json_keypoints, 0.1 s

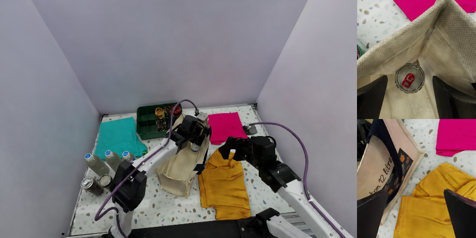R 300 -197 231, 83 29 -48, 14 -94 -32, 85. L 429 -72 163, 60 -53 -60, -65 -76 1, 69. Camera -42 51 901, 62 -4 -78, -9 -100 -2
{"right": {"points": [199.9, -230.9, 288.6, 292.5, -147.4, 248.5, 306.9, -245.9, 214.5]}, "left": {"points": [355.9, -8.8, 234.4, 399.6, -105.5, 163.0, 457.4, -38.5, 162.4]}}

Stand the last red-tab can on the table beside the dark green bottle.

{"right": {"points": [199.9, -231.0, 288.6, 292.6, -147.5, 248.5, 306.9, -246.0, 214.5]}, "left": {"points": [357.6, -9.3, 229.9, 400.9, -106.6, 158.8, 459.4, -39.0, 158.2]}}
